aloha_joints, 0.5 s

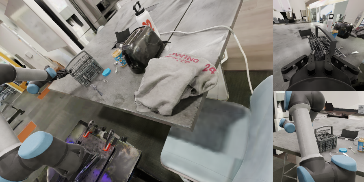R joints -125 -48 84 -127 -155 88, 474 526 154, 75 -51 -42, -56 -83 1, 30. Camera 134 -720 501, 39 70 -60, 47 -71 -52
[-2.178, -0.846, 1.468, -2.208, -2.703, 1.539, 0.35]

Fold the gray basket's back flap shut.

[-2.183, -0.806, 1.444, -2.233, -2.705, 1.547, 0.63]
